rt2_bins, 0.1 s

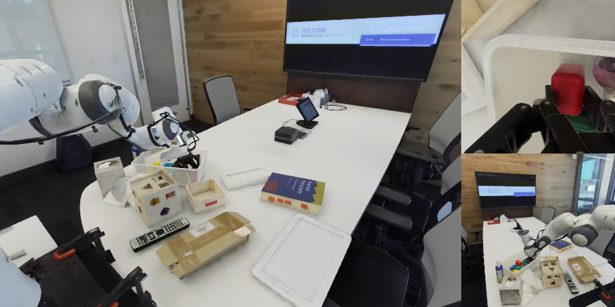R 723 268 43, 20 -28 -94, -47 81 -35, 36. Camera 79 -489 643, 69 57 -45, 63 -78 -2

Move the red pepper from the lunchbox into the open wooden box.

0 127 127 138 127 129 128 254
